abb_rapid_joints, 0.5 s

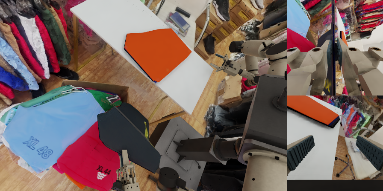R joints -30 46 -51 -119 100 -122 -82, 222 -450 285, 94 1 -34, 13 -93 34, 76. L joints 3 92 -136 -115 -56 124 -26, 377 415 329, 62 -72 -30, -5 -41 91, 9. Camera 516 493 914, -9 -49 -87, -75 -53 38
T_ROB_R: MoveAbsJ [-30.2,45.7,-50.9,-118.5,100.1,-122.2,-81.7], vmax, fine, tool0;
T_ROB_R: g_MoveTo 75.6;
T_ROB_L: MoveAbsJ [3.4,91.8,-136.3,-114.9,-56.4,124.1,-26.2], vmax, fine, tool0;
T_ROB_L: g_MoveTo 9.0;

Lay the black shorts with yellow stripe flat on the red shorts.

T_ROB_L: MoveAbsJ [0.3,83.2,-145.7,-92.6,-44.6,122.1,-3.5], vmax, fine, tool0;
T_ROB_L: g_MoveTo 0.0;
